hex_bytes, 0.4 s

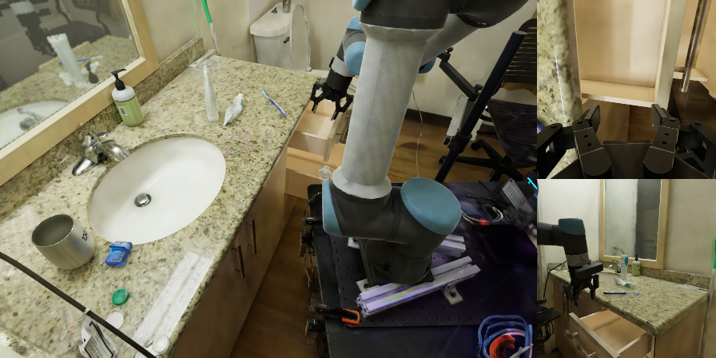R 192 600 857, -24 97 -3, 93 22 -31, 58. Camera 618, 0 74 67, 100 0 0

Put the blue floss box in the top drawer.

3485798467A16C976950A
